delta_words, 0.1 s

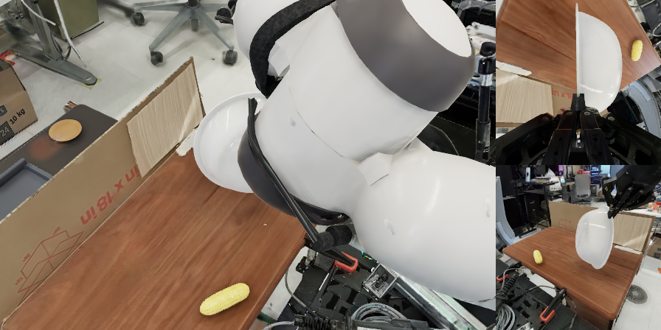R 44 564 695, -49 81 -31, 20 -24 -95, 3. Camera 790, 0 73 68, 100 0 0

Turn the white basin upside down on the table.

R right 2 down 2 tipnear 13 cw 22 tipright 9 close 3
